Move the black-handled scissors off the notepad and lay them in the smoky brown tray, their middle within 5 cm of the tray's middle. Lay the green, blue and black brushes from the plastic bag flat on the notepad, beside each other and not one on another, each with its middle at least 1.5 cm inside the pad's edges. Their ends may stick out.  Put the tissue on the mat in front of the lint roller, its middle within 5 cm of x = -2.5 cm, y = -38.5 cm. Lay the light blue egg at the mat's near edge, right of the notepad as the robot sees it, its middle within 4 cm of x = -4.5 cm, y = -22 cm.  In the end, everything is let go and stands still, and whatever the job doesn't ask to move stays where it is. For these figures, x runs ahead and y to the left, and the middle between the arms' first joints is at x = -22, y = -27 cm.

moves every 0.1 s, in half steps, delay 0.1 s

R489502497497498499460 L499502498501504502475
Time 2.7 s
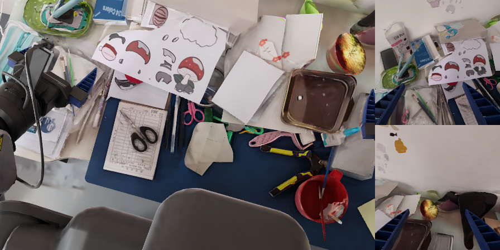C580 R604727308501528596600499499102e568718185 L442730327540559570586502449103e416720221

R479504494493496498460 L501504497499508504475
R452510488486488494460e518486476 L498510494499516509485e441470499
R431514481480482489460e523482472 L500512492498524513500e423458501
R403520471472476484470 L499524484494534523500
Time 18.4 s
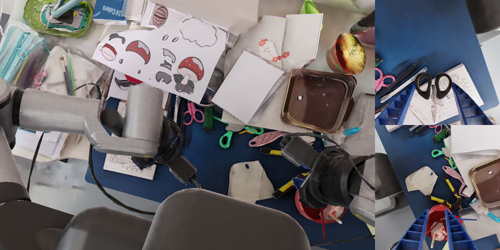C580 R558743269479597515560501580029e617644221 L486778283507600494435500424065e419694289

L580520433501494502500
L574536435500494500500
L556542449
L536544460e554510500
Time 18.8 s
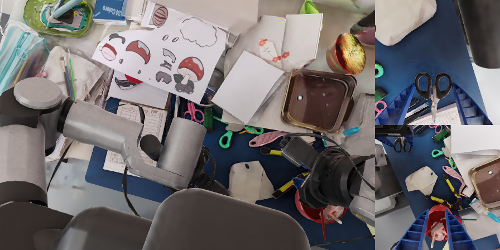C580 R558743269479597515560501580029e617644221 L502783270507600495440501420065e435700289

L520534477e541492510
L512522490
L505510496
L503502497
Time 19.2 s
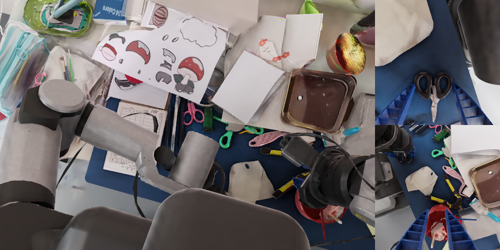C580 R558743269479597515560501580029e617644221 L507788266507600495440500420065e442701289

hold
hold
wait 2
R500500500500500500540 L499500498500500500514
R500500500500500500540 L500500500500500500512
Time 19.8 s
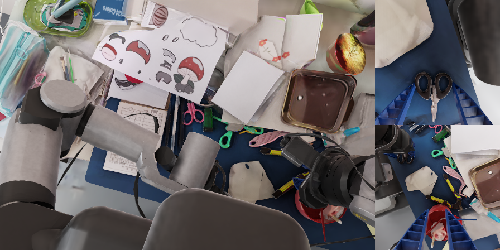C580 R558743269479597515560501580036e617644221 L507789266507600495440500420067e442702289

R500500500500500500536 L500500500500500500508
R500500500500500500517
R500500500500500500506
hold
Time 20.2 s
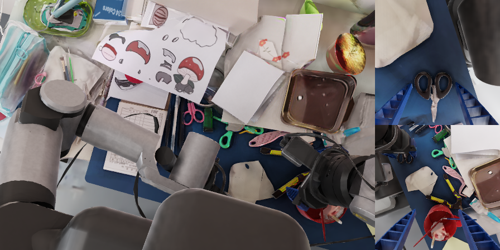C580 R558743269479597515560501580078e617644221 L507789266507600495440500420076e442701289

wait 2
L500494500
L500488500
L499460503
L497436505e507448537
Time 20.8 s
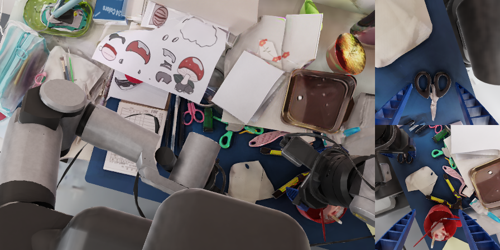C580 R558743269479597515560501580078e617644221 L507786265507600494440500420076e442700290

L485428519503488501500e497434545
L466430533505476503500
L435446554506450506500
L416458568507430508500
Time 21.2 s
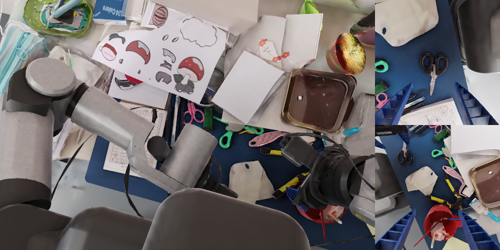C580 R558743269479597515560501580078e617644221 L501773270506600497453500412076e438690296

R498500501 L402466574507422510500e415444509
R496502499 L399468573507422508500e416434507
R479514498499500498500 L397466580507422510500
R462526493497500497500 L396466578507420510500
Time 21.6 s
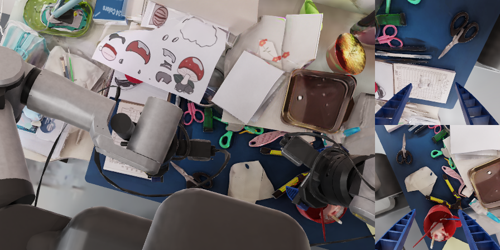C580 R558744270480597516561500579078e616646223 L482766284498600503507503400076e422680297

R434544483492498496500 L397470580507420508500
R418556479491498492500 L397476580507420508500e436440482
R398566475489496493500 L399486586507418510500e453444483
R394570476489496491500 L401492591510418512500
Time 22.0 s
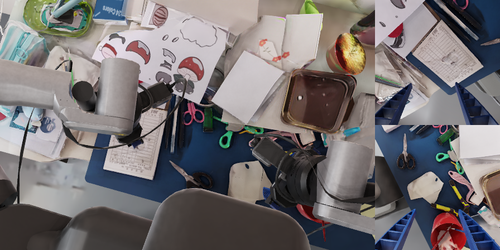C580 R545752268485598513562499579078e610657238 L461761301489599504561509421076e408670294

R392574477489496491500 L404504595507418510500
R392574477491496490500 L407512593507418510500
R399578479491498492500 L411520590507420510500
R404582481494498495500 L417524584507424508500
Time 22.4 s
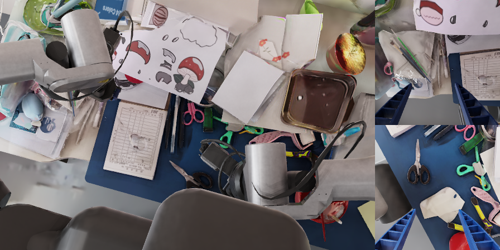C580 R525767266492599507561499579078e592675257 L441762320480598500593519469076e404667292

R427574487 L436538557504434513500
R441566487e432538517 L450550534501442516500e544530522
R464546490e454516512 L473546508500464513500e539522519
R477528494 L483530505501478510500
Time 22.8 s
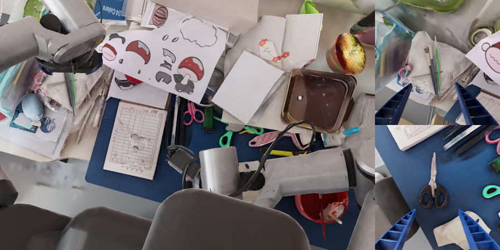C580 R511780264493600505561500579078e576686263 L429770330472596492595528513076e409671294

R491512499 L496516501499490504500
R494504495 L498504501
R498502494
R498502494
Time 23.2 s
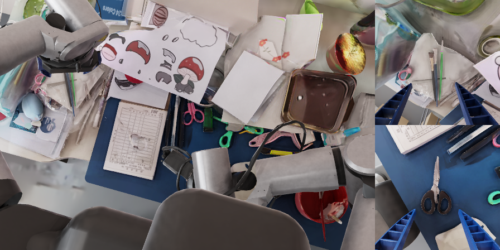C580 R509782264493600506560499580078e572687263 L427773331470595490593531520076e412673295

R501502496
R501502496
R501502496
R499502496
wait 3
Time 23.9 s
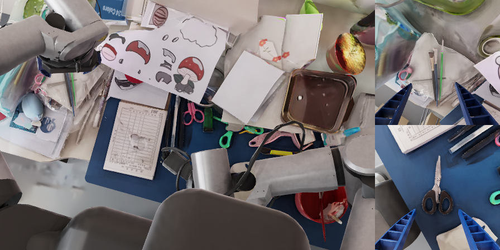C580 R508783264493600505560500580078e572688263 L427773330470595489593531520076e412673295

hold
R501506502
R503512501
R500508500
R500508500
R498512501
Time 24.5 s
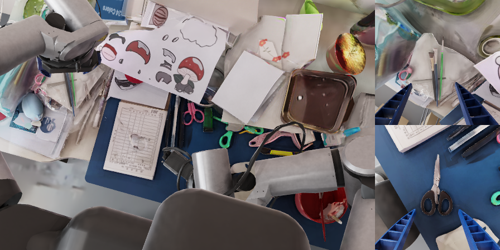C580 R509784264494600505561500579078e572688263 L427773330470595489593531520076e412673295

R500512500
R500512500
R500514500
R500510500
